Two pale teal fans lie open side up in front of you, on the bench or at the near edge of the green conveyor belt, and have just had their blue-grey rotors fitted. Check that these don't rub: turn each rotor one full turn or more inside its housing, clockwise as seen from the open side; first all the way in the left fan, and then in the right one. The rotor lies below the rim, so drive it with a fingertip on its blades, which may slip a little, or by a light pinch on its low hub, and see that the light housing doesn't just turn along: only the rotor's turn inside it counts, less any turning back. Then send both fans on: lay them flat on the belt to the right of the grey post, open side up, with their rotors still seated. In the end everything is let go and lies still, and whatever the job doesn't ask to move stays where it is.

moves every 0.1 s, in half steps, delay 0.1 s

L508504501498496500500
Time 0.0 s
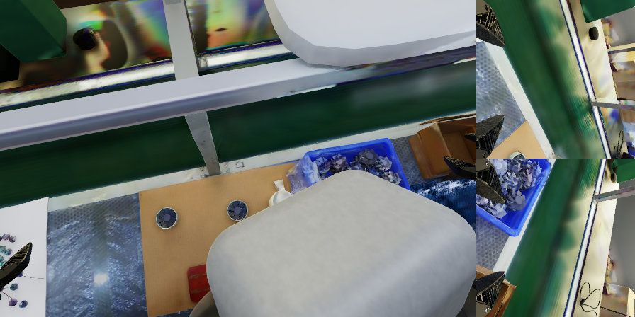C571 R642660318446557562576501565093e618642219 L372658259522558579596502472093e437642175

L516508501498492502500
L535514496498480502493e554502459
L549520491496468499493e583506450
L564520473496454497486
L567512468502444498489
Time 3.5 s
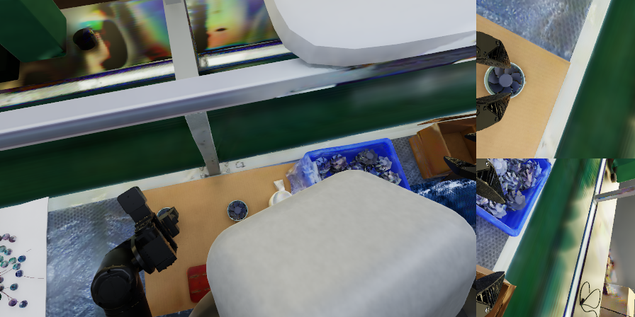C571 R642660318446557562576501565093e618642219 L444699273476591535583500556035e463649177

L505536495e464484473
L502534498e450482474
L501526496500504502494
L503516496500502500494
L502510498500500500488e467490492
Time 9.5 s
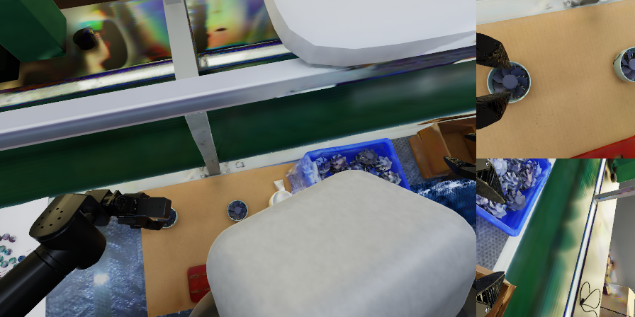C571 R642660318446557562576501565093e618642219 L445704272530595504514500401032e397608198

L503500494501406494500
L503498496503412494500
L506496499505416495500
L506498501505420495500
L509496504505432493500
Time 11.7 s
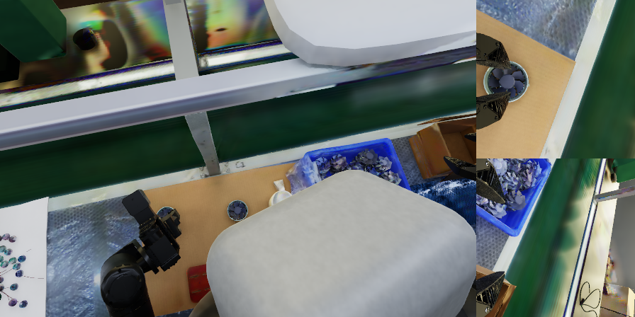C571 R641660318445557561575501566093e619641218 L445704272476590535583500556032e464648175

R441514479493468495500e528472471 L502514502e461492489
R416522468493456493500e536464462 L502512502e448488484
R395534450492450490500 L501514494498504502489
R382536443492450490500 L503510496498502500489
R377532442495452493500e514474460 L500506498498508500491
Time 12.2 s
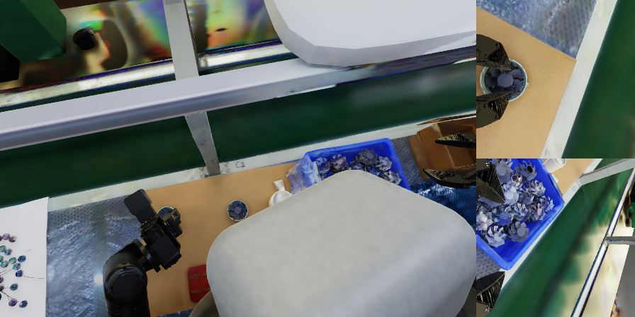C571 R620665309431564535546500589093e623637213 L445706273476590536583499556025e456646173

R375530440495454493500e520466459 L500504498498516500500e432484493
R378532434493452493500 L500504498496536499500e399474495
R375530440497450493500 L499506494496552501500
R376528444498446489500e540464505 L495504495496558501500
R374528444498444487500e558452525 L493504493494560501500
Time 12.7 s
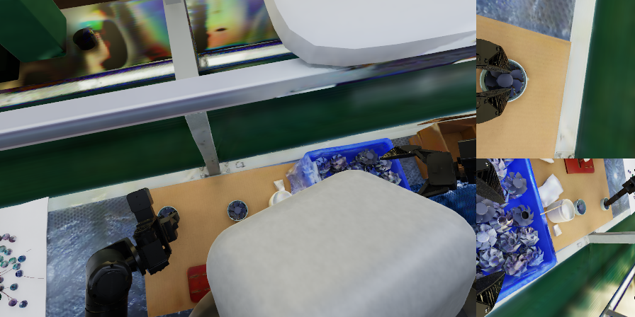C571 R588672296428569504505499600093e628631211 L446706274491591540597499525022e437640175

R375528440499436486500 L493504495493558503500
R373528441501432484500 L491504494493556503500e383428535
R386520458505434485500e553464620 L491504494495554505500e387418540
R400516467507438487500e545458639 L491506494495552505500
R422516471507446487500 L493506493495554505500
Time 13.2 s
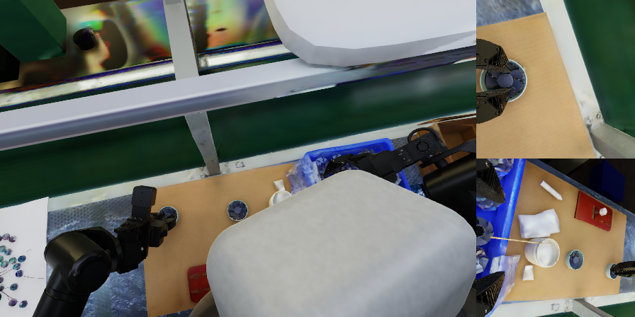C571 R559678284446579470451500587093e638624230 L446706274511592537597499475022e411624183

R431514477508452489500 L493504493495556505500
R438510482510454490500e475510601 L494506491495564507500
R439508487510456492500e464518593 L494506491495568507500
R437510488512450490500 L494506489493570507500
R427512488516442491500 L492506488495570507500
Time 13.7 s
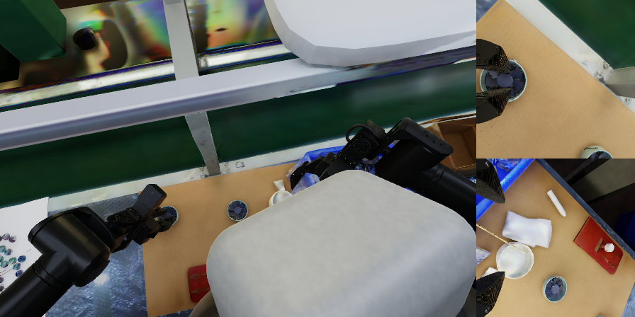C571 R544682279471586459420501559093e632626257 L446706273526594523566500425022e397607196

R414512490522432494500 L494506489495570505500
R410516491524426492500e392522608 L494506491495574505500
R418514493523432494500e406492609 L493506493497576507500
R435514498523436496500 L493506495499576508500
R445514500521442498500 L495506495499576506500
